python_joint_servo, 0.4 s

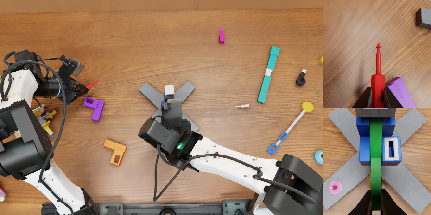R joints 57 93 53 -27 30 49, 264 -2 93, 61 3 -79, 7 -100 1, 10. L joints 21 115 78 -50 40 56, 390 283 78, 27 -59 -76, -64 -70 31, 13. Camera 21 36 913, 34 -1 -94, -2 -100 0
right.servo_j([0.995, 1.630, 0.929, -0.476, 0.519, 0.848])
right.gripper.move(0.010)
left.servo_j([0.371, 2.010, 1.364, -0.866, 0.693, 0.979])
left.gripper.move(0.013)

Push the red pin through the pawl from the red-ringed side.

right.servo_j([0.995, 1.622, 0.927, -0.469, 0.521, 0.850])
right.gripper.move(0.000)
left.servo_j([0.245, 1.960, 1.329, -1.005, 0.761, 1.127])
left.gripper.move(0.000)
